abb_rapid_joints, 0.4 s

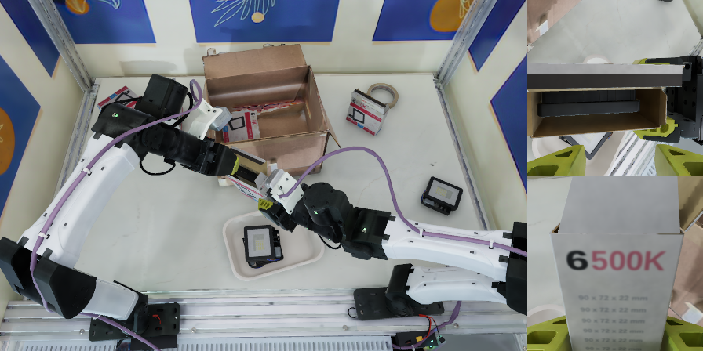R joints 61 61 33 5 14 -5, 213 -16 200, 64 66 -38, 76 -63 18, 37. L joints -28 83 90 -69 37 -1, 236 63 292, 5 -71 -71, -59 -59 55, 36. Camera -175 18 942, 51 -3 -86, -7 -100 -1
T_ROB_R: MoveAbsJ [60.9,61.3,33.2,4.9,14.0,-5.5], vmax, fine, tool0;
T_ROB_R: g_MoveTo 37.0;
T_ROB_L: MoveAbsJ [-27.9,82.5,89.6,-68.8,37.3,-1.0], vmax, fine, tool0;
T_ROB_L: g_MoveTo 35.5;

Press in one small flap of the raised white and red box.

T_ROB_R: g_MoveTo 25.9;
T_ROB_L: MoveAbsJ [-40.1,79.8,83.7,-56.7,29.8,-13.4], vmax, fine, tool0;
T_ROB_L: g_MoveTo 33.5;
